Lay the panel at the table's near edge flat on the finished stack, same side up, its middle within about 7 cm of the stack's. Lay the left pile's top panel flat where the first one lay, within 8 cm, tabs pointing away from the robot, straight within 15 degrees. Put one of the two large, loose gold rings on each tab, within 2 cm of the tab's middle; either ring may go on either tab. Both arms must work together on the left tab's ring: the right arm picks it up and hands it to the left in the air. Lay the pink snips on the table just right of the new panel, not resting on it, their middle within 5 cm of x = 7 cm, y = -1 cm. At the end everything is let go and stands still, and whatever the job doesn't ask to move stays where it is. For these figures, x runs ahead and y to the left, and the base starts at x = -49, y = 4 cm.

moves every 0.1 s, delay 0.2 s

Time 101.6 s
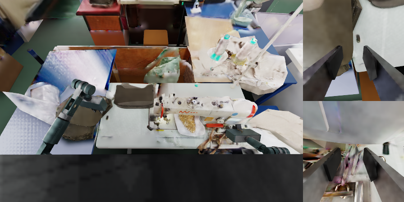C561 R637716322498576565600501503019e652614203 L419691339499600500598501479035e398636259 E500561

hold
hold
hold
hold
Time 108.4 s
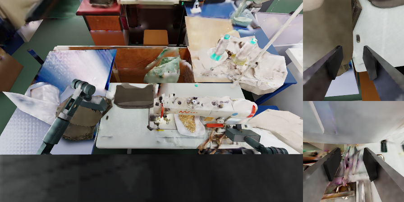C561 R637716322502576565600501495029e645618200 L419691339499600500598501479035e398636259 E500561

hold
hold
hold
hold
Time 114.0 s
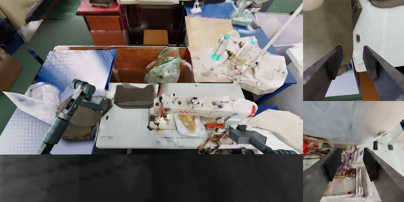C561 R636706317502576565600500496040e645613193 L419691339499600500598501479035e398636259 E500561

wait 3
R501506502
R501511504499499500500
R501517507
R501522510
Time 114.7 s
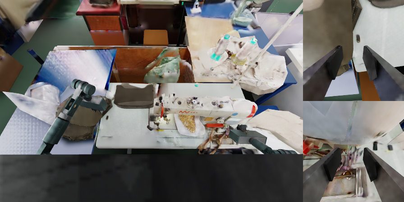C561 R637707317502576565600501496040e646614194 L419691339499600500598501479035e398636259 E500561

R500519509
R500513507
R500509505
R500507503
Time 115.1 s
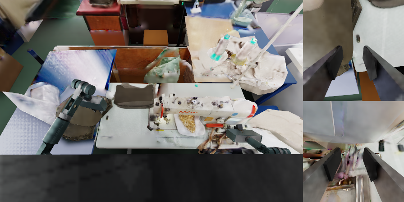C561 R637715321502577564600500497040e646617199 L419691339499600500598501479035e398636259 E500561

R500504502500500500461
R500501501500500500461
R500500500500500500483
hold
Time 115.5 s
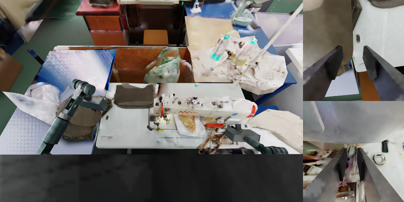C561 R637716322502577564600500497000e646618201 L419691339499600500598501479035e398636259 E500561

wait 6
R500500500500500500539
R500500500500500500539
R500500500500500500522
hold
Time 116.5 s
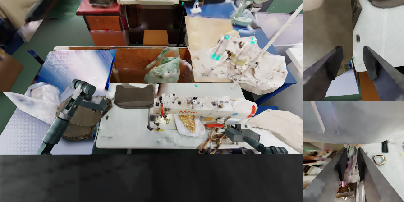C561 R637716322502577564600500497040e646618201 L419691339499600500598501479035e398636259 E500561

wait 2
R500495498
R500490496
R499481491
R499474488501501500500
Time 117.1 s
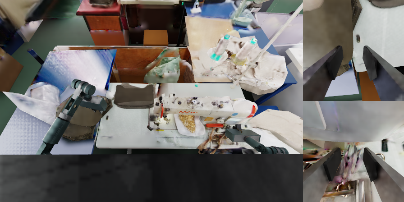C561 R637715321502577564600500497040e646616199 L419691339499600500598501479035e398636259 E500561

R500479489
R500486492
R500493496
R500498499
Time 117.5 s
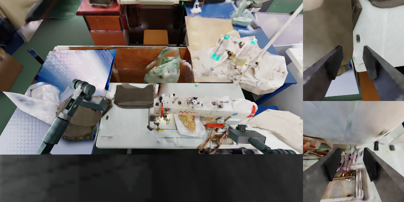C561 R637706317502576565600500496040e646613193 L419691339499600500598501479035e398636259 E500561

hold
hold
R500505502
R499511505
R499517509
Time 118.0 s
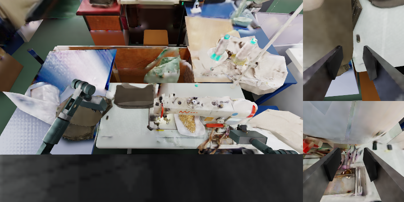C561 R637706317502576565600500496040e646613193 L419691339499600500598501479035e398636259 E500561

R499522510
R499518509
R499513507
R500509505
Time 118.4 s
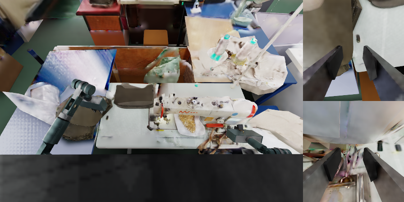C561 R637714320502576565600501496040e645617198 L419691339499600500598501479035e398636259 E500561

R500507503
R500504502499500500461
R500501501499500500461
R500500501500500500482
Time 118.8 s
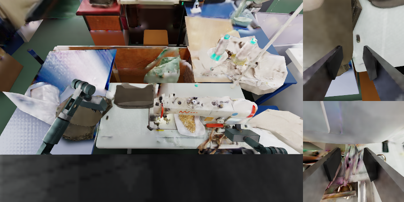C561 R637716322502576565600501496019e645618200 L419691339499600500598501479035e398636259 E500561

hold
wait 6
R500500500500500500539
R500500500500500500539
R500500500500500500522
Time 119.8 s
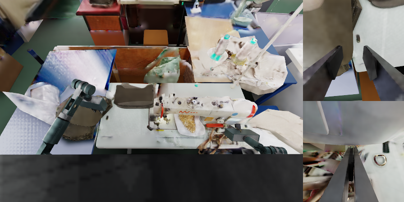C561 R637716322502576564600501496018e645618201 L419691339499600500598501479035e398636259 E500561

hold
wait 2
R500495497
R500490495
R500481490
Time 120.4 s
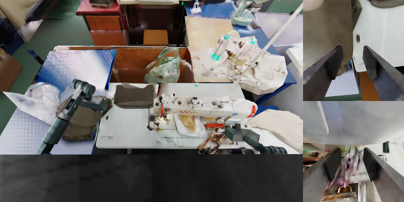C561 R636716321502577564600501496040e645618199 L419691339499600500598501479035e398636259 E500561

R500474487
R500479489
R500486492
R501493496
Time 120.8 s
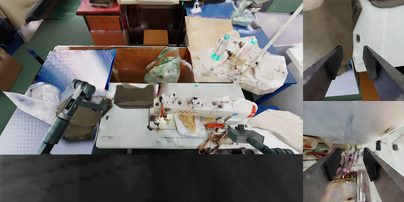C561 R636708317502577564600501496040e645615194 L419691339499600500598501479035e398636259 E500561

R501499499
R500500500e496502498
Re495502498
hold
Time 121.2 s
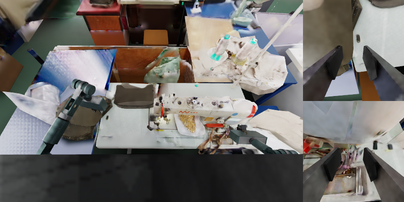C561 R636706316502577564600500496040e645613192 L419691339499600500598501479035e398636259 E500561

hold
hold
R500506502
R500511504
R500517507
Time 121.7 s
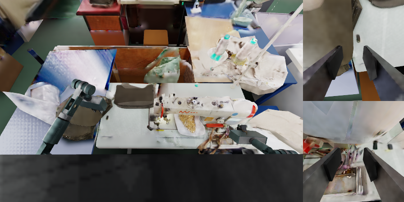C561 R637706317502576565600501496040e644614193 L419691339499600500598501479035e398636259 E500561

R500522510501501500500
R500518509
R499513506
R500509505
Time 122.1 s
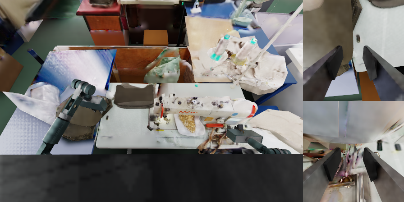C561 R637714320503576565600501495040e643617197 L419691339499600500598501479035e398636259 E500561

R500507504
R500504502500499500461
R499501501500499500461
R500500500500500500482
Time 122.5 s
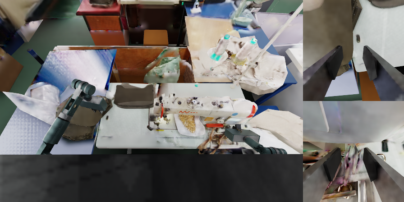C561 R637716321503576565600501495029e643619199 L419691339499600500598501479035e398636259 E500561

hold
hold
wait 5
R500501500500500500539
R500501500500500500539
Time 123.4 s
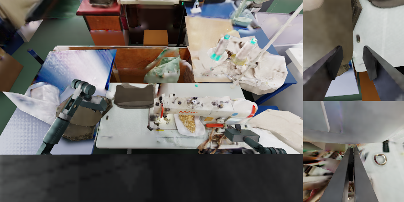C561 R637716322502576565600501496000e643619200 L419691339499600500598501479035e398636259 E500561

R500500500500500500522
hold
hold
hold
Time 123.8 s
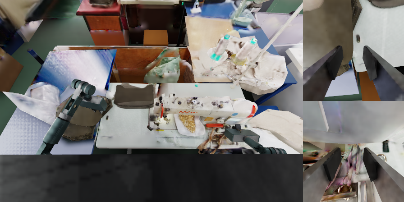C561 R637716322503576565600501495040e643618199 L419691339499600500598501479035e398636259 E500561

R500495498
R500490496
R499481491
R499474487499499500500
R500479489
R501486493
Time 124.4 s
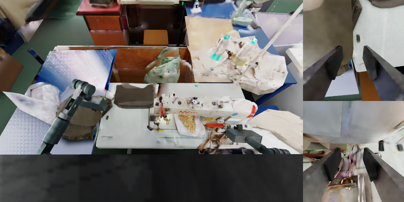C561 R636711319502576565600501496040e644617196 L419691339499600500598501479035e398636259 E500561

R500493496
R500498499
hold
hold
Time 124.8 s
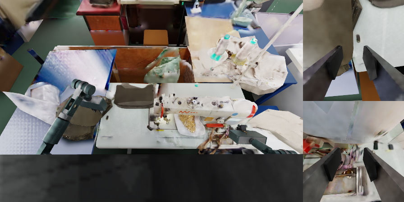C561 R636706316502577564600501496040e645614193 L419691339499600500598501479035e398636259 E500561

R502505502
R503510505500499500500
R504516509
R504521511500499499500
R502518509
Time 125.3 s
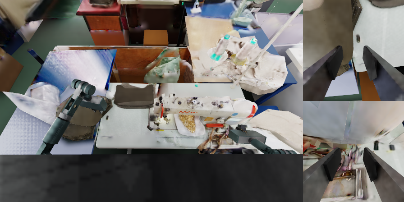C561 R637709318501576564600501497040e646614195 L419691339499600500598501479035e398636259 E500561

R500514507
R500510505
R500507504
R500503502500499500461
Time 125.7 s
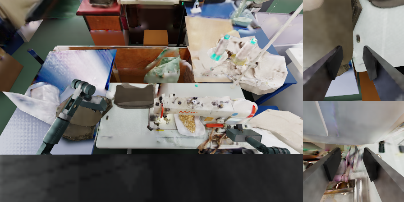C561 R638716321502576565600500497040e646617200 L419691339499600500598501479035e398636259 E500561

R500501500500499500461
R500501500500500500482
hold
hold
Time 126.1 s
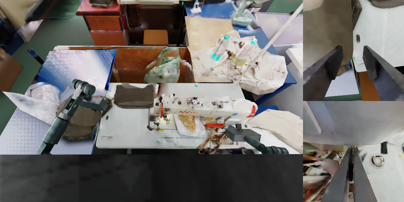C561 R638716322501576565600500498000e647617201 L419691339499600500598501479035e398636259 E500561

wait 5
R500500500500500500539
R500500500500500500539
R500500500500500500522
hold
hold
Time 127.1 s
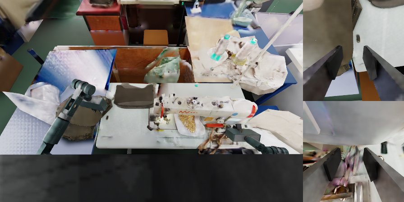C561 R638716322501576565600500498040e647617201 L419691339499600500598501479035e398636259 E500561

hold
R500495498
R500490495
R500481490
R500473487
R500478489
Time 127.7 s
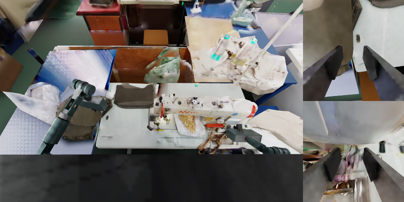C561 R638712320501576564600500498040e647615198 L419691339499600500598501479035e398636259 E500561

R501486492
R501494496
hold
hold
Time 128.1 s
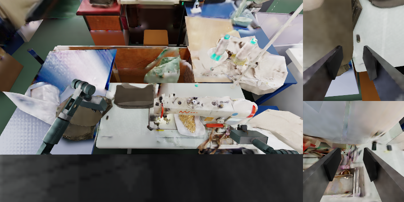C561 R638706316501576564600500498040e648612193 L419691339499600500598501479035e398636259 E500561

hold
R500505503
R500510505501500501500
R500517509
R501522511500501500500
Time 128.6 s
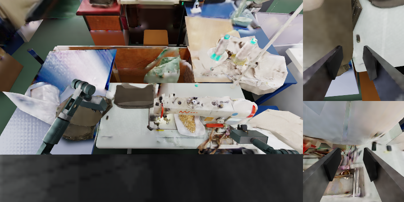C561 R638707317501576565600501498040e648613194 L419691339499600500598501479035e398636259 E500561

R500518510
R499513507
R500510505
R500507504
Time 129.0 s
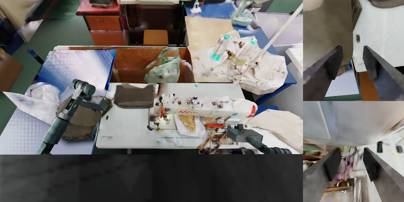C561 R638715321501576565600501497040e647616199 L419691339499600500598501479035e398636259 E500561

R499504502500500500461
R500501501500500500461
R500500500500500500482
hold
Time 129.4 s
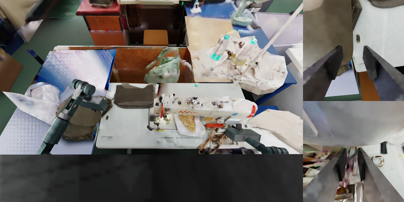C561 R638716322501576565600501497000e647617201 L419691339499600500598501479035e398636259 E500561

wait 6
R500500500500500500539
R500500500500500500539
R500500500500500500522
hold
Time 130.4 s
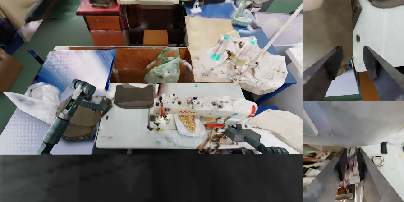C561 R638716322501576565600501497040e647617201 L419691339499600500598501479035e398636259 E500561

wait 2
R500496498
R500491495
R500481490
R500473487499500500500
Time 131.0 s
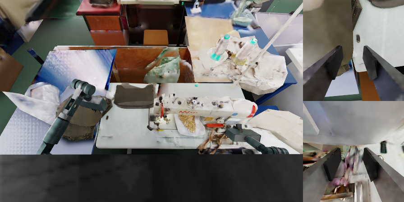C561 R638715321501576565600501497040e647616199 L419691339499600500598501479035e398636259 E500561

R500478489
R500486493
R500494496
hold
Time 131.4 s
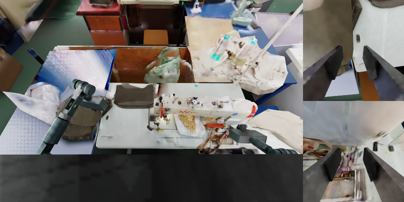C561 R638706317501577564600501497040e647613194 L419691339499600500598501479035e398636259 E500561

hold
hold
R500505503
R500510505
R500517508
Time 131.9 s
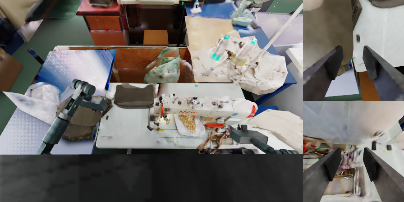C561 R638706317501576565600501497040e647613194 L419691339499600500598501479035e398636259 E500561

R501522511
R500518510
R500513507
R500509504
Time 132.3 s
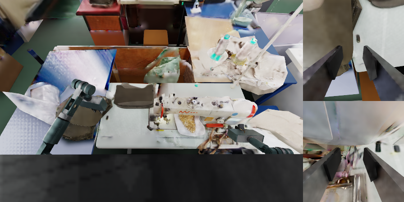C561 R638713321501576565600501497040e647616199 L419691339499600500598501479035e398636259 E500561

R500507504
R500504502500500499461
R500501500500500499461
R499500500500500500482
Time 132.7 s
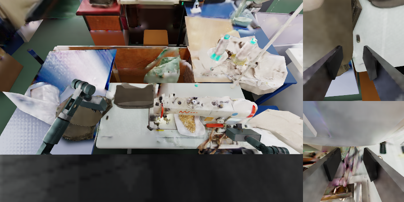C561 R638716322502576565600501497029e647617201 L419691339499600500598501479035e398636259 E500561

hold
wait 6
R500500500500500500539
R500500500500500500539
R500501500500500500522
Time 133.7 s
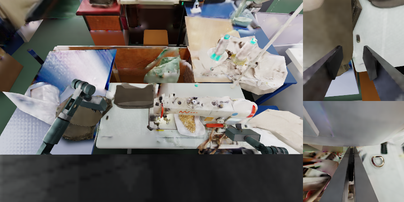C561 R638716322502576565600500497017e646618201 L419691339499600500598501479035e398636259 E500561

hold
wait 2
R500495498
R500490495
R500481490
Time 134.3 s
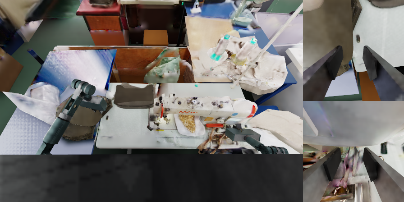C561 R638716322502577564600500497040e646617200 L419691339499600500598501479035e398636259 E500561

R500474487
R501479489
R501486492
R500494496
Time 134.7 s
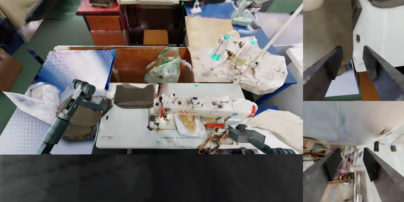C561 R638707318502576565600500497040e647614195 L419691339499600500598501479035e398636259 E500561

hold
hold
hold
R500505502
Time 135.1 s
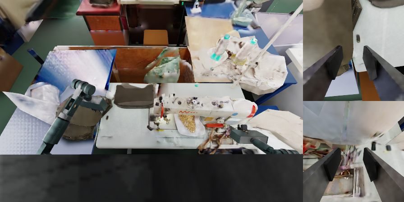C561 R638706317502576564600500497040e647613194 L419691339499600500598501479035e398636259 E500561

R499510505500499501500
R499517508
R500522510
R499518509
R499512507
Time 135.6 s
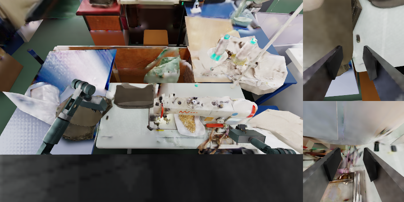C561 R638712320501576565600501498040e648614197 L419691339499600500598501479035e398636259 E500561

R500509505
R500508504
R500504502501499500461
R500501500501499500461
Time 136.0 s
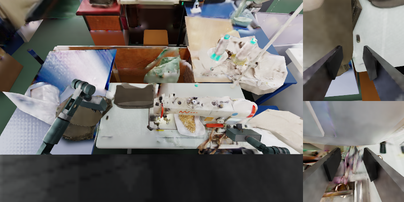C561 R638716322501576565600501498040e648616201 L419691339499600500598501479035e398636259 E500561

R500500499500500500483
hold
hold
hold
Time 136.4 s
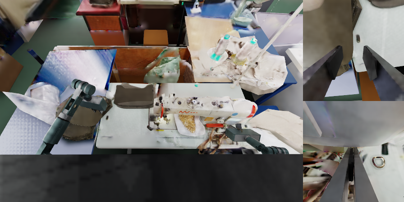C561 R638716322500576565600501498000e648617202 L419691339499600500598501479035e398636259 E500561

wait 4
R500501500500500500539
R500500500500500500539
R500500500500500500522
hold
hold
hold
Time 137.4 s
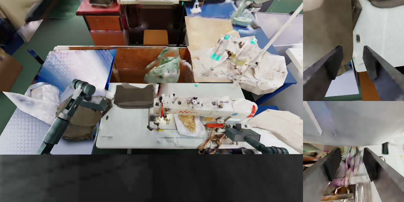C561 R637716322500576565600501498040e648616201 L419691339499600500598501479035e398636259 E500561

R500495498
R500490496
R500481491499500499500
R500474487
R500479489
R501487492
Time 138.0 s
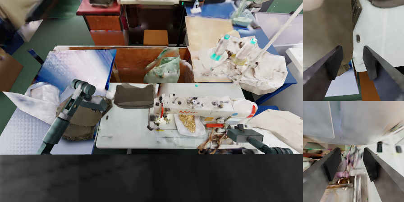C561 R638709319501577564600500498040e648614197 L419691339499600500598501479035e398636259 E500561

R501493497
R500498499
hold
hold
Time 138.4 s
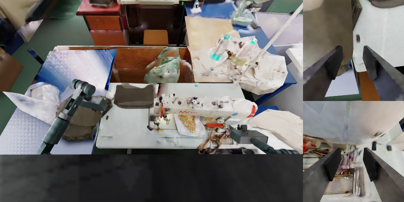C561 R638706317501577564600500498040e648612194 L419691339499600500598501479035e398636259 E500561

R500505503
R501510505
R501517509
R500522511500499500500
R499518509
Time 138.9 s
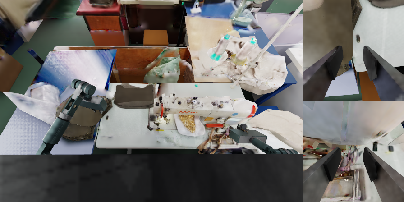C561 R638708318501576564600501498040e648613196 L419691339499600500598501479035e398636259 E500561

R500513506
R500509505
R500507504
R499504502500500500461
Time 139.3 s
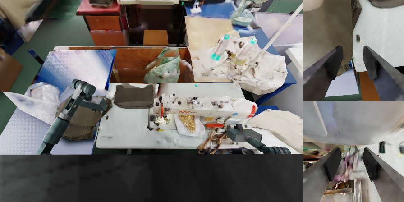C561 R638716322500576564600500499040e648616201 L419691339499600500598501479035e398636259 E500561

R499501501500500500461
R500500500500500500483
hold
hold
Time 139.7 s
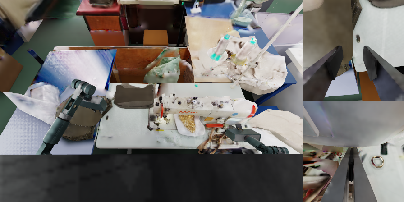C561 R638716322500576565600500499000e648617202 L419691339499600500598501479035e398636259 E500561

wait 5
R500500500500500500539
R500500500500500500539
R500501500500500500522
hold
hold
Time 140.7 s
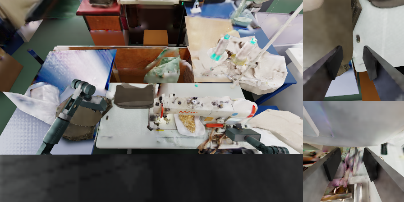C561 R638716322500576565600500499040e648616202 L419691339499600500598501479035e398636259 E500561

hold
R500495498
R500490496
R500481491
R500474487
R500479489
